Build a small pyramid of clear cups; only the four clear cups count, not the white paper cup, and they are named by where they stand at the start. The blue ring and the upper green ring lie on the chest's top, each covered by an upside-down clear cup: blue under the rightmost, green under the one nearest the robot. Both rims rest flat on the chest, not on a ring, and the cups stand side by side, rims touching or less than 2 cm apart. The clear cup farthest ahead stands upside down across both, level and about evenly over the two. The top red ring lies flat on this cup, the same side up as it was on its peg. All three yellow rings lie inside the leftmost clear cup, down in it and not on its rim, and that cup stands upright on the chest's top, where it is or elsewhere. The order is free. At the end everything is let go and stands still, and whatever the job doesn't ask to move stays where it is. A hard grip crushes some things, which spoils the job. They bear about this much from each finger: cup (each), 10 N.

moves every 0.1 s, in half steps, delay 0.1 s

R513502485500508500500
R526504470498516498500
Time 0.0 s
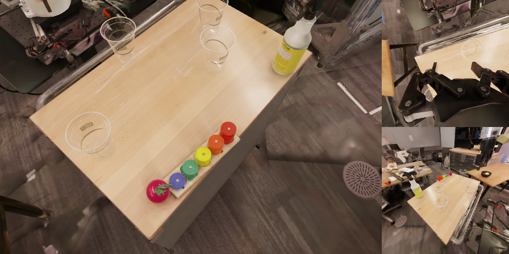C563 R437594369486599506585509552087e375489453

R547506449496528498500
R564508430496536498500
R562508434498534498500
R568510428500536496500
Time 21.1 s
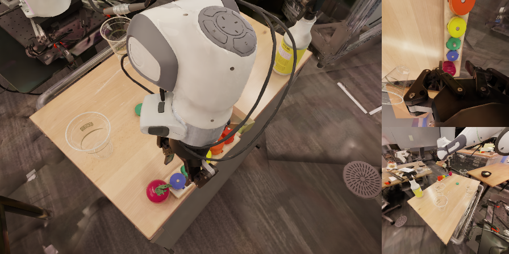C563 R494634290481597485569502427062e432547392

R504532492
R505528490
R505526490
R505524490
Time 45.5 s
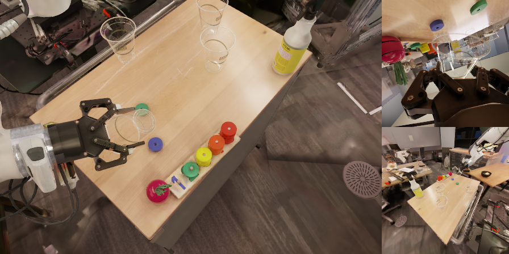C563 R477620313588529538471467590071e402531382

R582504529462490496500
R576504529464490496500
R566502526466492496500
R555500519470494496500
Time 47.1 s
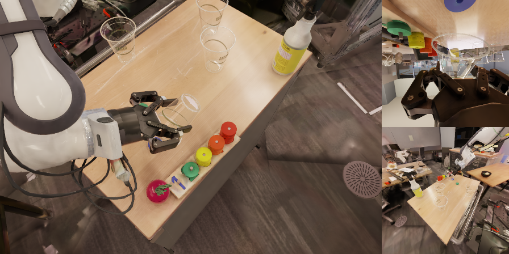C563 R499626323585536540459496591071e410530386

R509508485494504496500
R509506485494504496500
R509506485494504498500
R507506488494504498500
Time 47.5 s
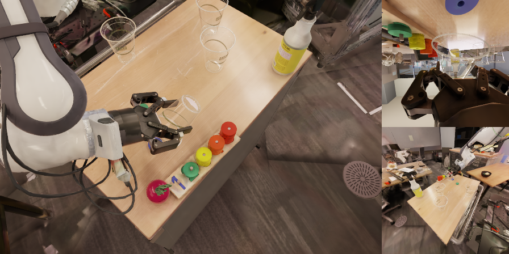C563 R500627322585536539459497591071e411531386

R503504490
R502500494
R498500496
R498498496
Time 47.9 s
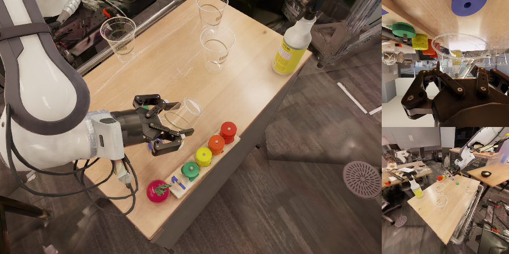C563 R501628321585537537461500592071e411531386

hold
hold
hold
hold
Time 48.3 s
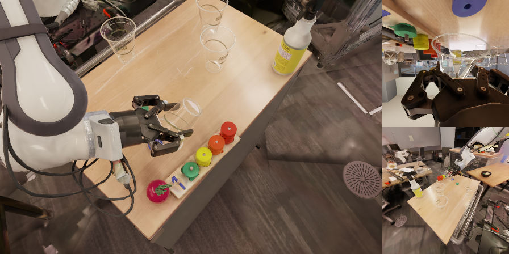C563 R500628321586536536461500592071e410531385

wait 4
R496510498
R494520496
R486524493
R477524489
R473520486
R469514484
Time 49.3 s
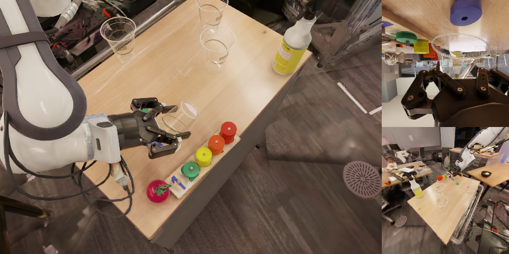C563 R498631320586536536462499592071e410532384

R467512486
R465514488
R463518492
R464522494500494500500
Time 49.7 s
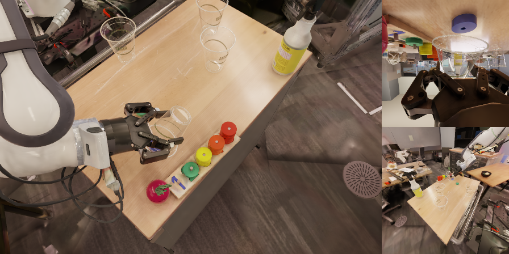C563 R495631317587536534463500593072e408533383

R470520498500492502500
R472522500500492502500
R474524502500492504500
R474524504500492504500
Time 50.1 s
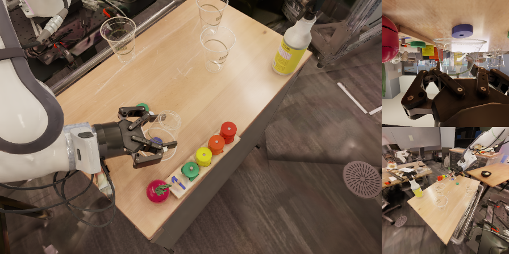C563 R492632315588535534464501593072e407534382

R476522505500492504500
R476522505500492504500
R474520506502490504500
R472518506502490504500
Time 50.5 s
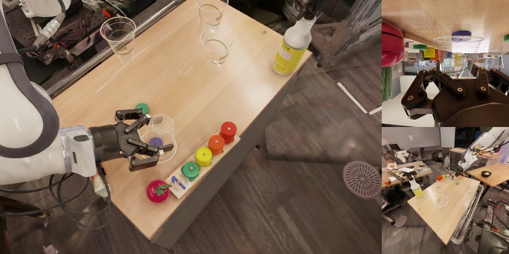C563 R489634314588535533464501593072e406535381

R476516507502490504500
R483514509502492504500
R487510511500492504500
R489508511500492504500
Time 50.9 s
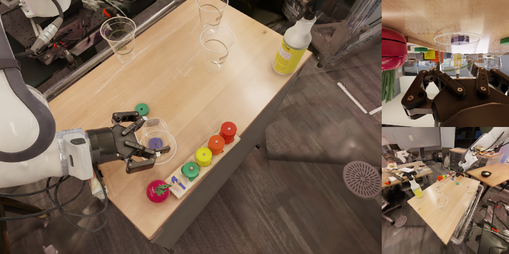C563 R488635313587535533464500593072e405536381

R489508511500492504500
R489508511500492504500
R491506511502492502500
R495506508
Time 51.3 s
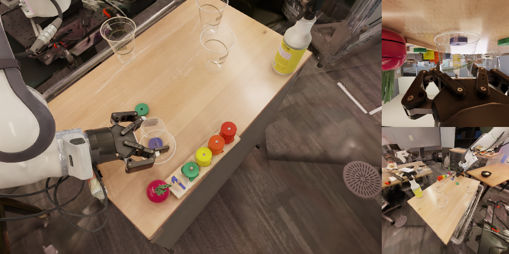C563 R487635314587536535462500593072e405536380

R496506504
R498506502
R500506502
R500506502
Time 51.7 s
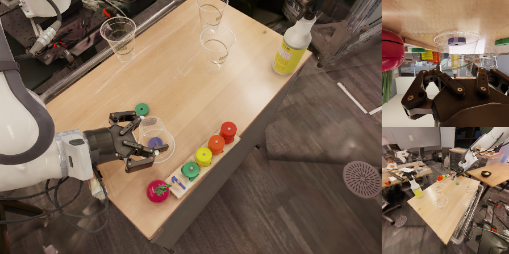C563 R486635315586535537460500592072e405537380

R500506502
R500504502
R500504502500502502515
R500504500500502502515
R500502500500502502513
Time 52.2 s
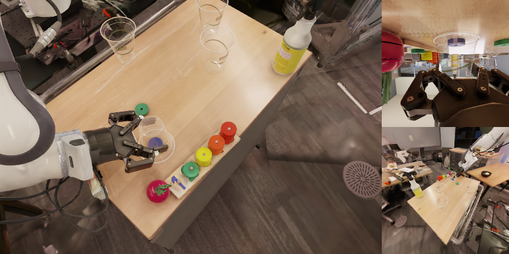C563 R486636315586536538460500592079e405537380

R504494496
R506486494
R506484494
R504486494
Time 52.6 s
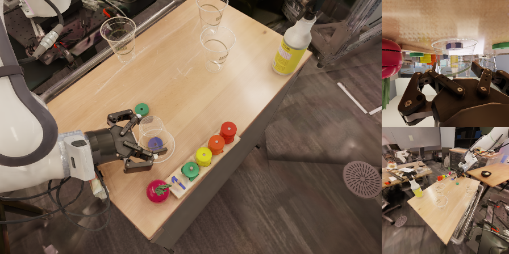C563 R486637316585536538460499592087e406538380

R502488496
R500490498
R500494500
hold
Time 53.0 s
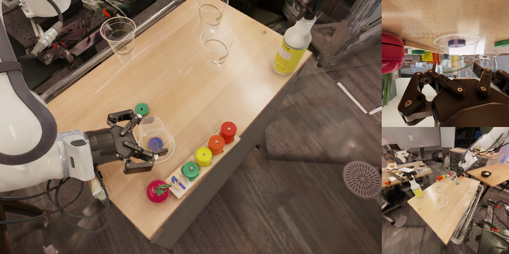C563 R486636314585537537460500592087e406537380

R482490497
R465480490
R445464481
R433450478504500500500
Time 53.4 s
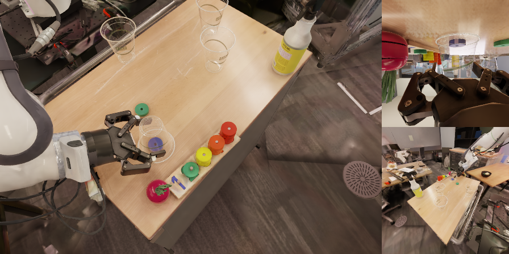C563 R485635313585538536461500592087e405536380

R411434483518500507500
R397426490529502514500
R395440514531502518500
R400458536531502518500
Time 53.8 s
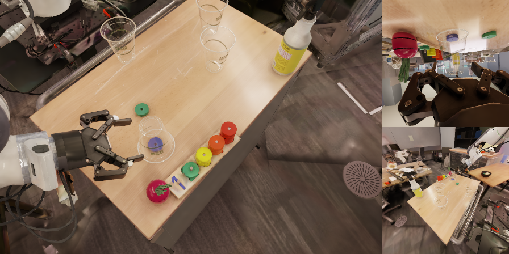C563 R473627308584540536465491593087e401532381

R411476556529502516500
R416488571529500514500
R419492579527500514500
R440490564521500509500
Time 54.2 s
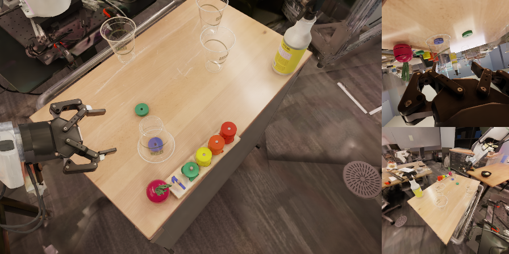C563 R460624312581543539469476592087e397526383

R463488546551518523500
R482486531582538537500
R491488525609552551500
R495490520618556555500
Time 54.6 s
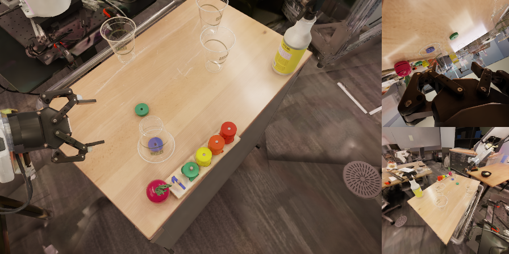C563 R454624317580544540486449585087e396523385

R497490516589542541500
R499490514593544542500
R501490512601552546500
R501490510617560553500
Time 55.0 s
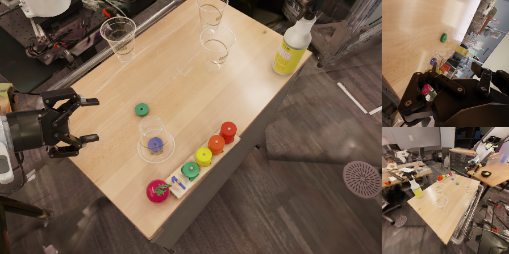C563 R453624318579545541523415548087e396523385

R503490510620562555500
R503490510591546541500
R505490510593548540500
R505490510603554546500
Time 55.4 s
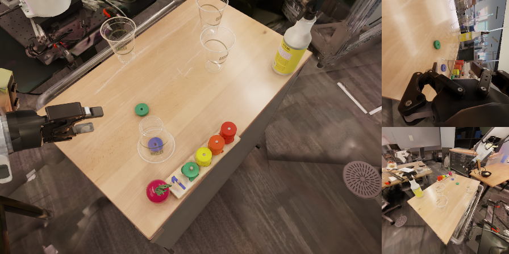C563 R453624318579545542553416491087e397523386

R505490510617562553500
R503490510620562555500
R503490510591546541500
R494490538561528522500
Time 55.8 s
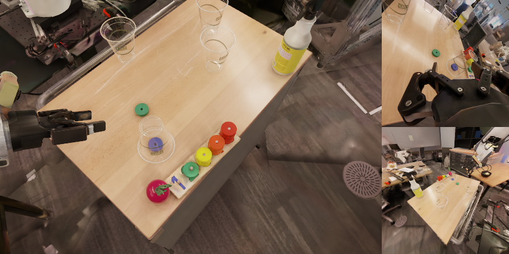C563 R453624318579545542560452436087e398522386

R486488569539512510500
R486488571524506503500
R481486585520502499500
R476484596518498499500
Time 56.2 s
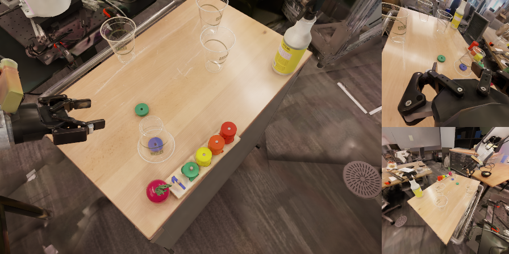C563 R452625324580543543557470423087e398520388

R473484608518496499500
R476484592514496499500
R476484594514496499500
R474484598514494499500
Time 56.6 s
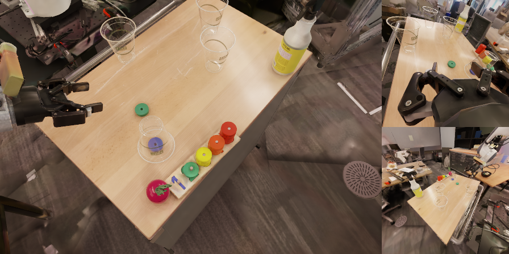C563 R449624335580540545557477421087e397515392

R471486608514494499500
R476486592512494499500
R476486594512494499500
R474488596512494499500
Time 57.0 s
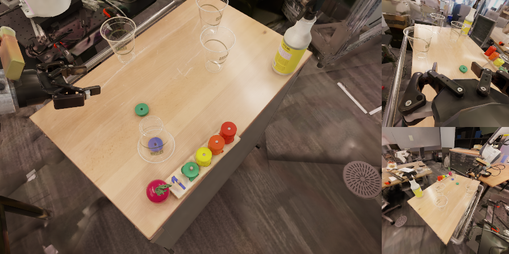C563 R445624348579538549557483420087e396511396

R472490604514492499500
R477490588512494497500
R483498589516494497500
R485504589520492499500
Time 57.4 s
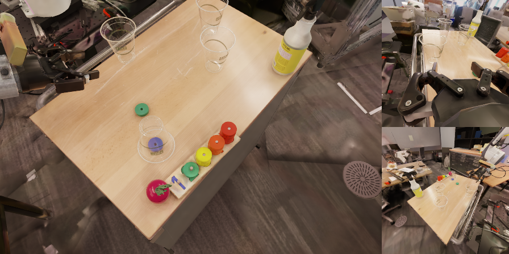C563 R442625360578535552558489420087e395508399

R488508591522492499500
R492504571518492499500
R499510554514494497500
R504516538510494497500
